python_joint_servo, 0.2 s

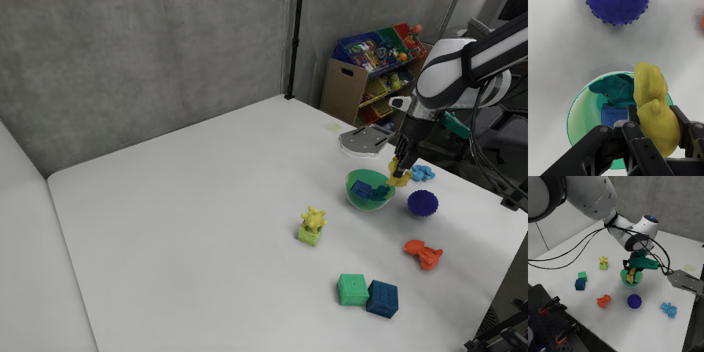R joints -20 38 10 -104 2 135 -58, 611 -92 161, -8 14 -99, -71 69 16, 34. Camera 297 532 639, 66 -37 -66, -48 -88 1
arm.servo_j([-0.345, 0.661, 0.171, -1.824, 0.037, 2.362, -1.019])
arm.gripper.move(0.034)

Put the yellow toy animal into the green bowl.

arm.servo_j([-0.274, 0.723, 0.175, -1.692, 0.093, 2.240, -0.799])
arm.gripper.move(0.000)
